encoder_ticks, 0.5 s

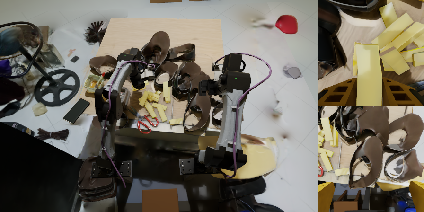R joints -13 77 97 -83 -6 -10, 276 -275 297, 46 1 -89, -2 -100 -2, 93. L joints -16 131 124 -74 8 55, 453 75 106, 10 -17 -98, -95 -32 -4, 26. Camera -145 -29 963, 47 0 -88, -4 -100 -2
1902,2929,3154,1101,1980,1932,93,1864,3542,3456,1202,2134,2669,26

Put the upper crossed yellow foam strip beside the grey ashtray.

1902,2929,3154,1101,1980,1932,93,1889,3617,3542,1135,2147,2762,22
